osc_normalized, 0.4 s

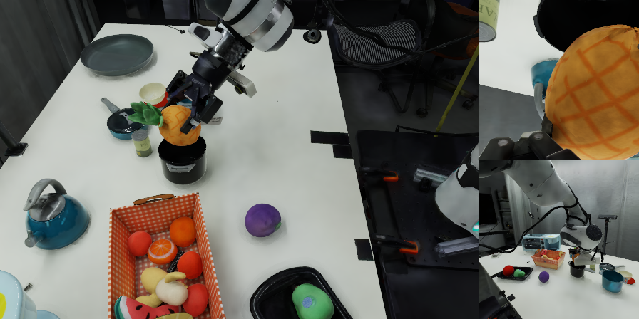R 674 -53 167, 56 56 -62, -70 71 1, 75. Camera 481 507 668, 6 -68 -74, -100 -9 0

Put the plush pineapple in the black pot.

[-0.002, 0.004, 0.002, 0.003, -0.002, -0.003, 0.20]
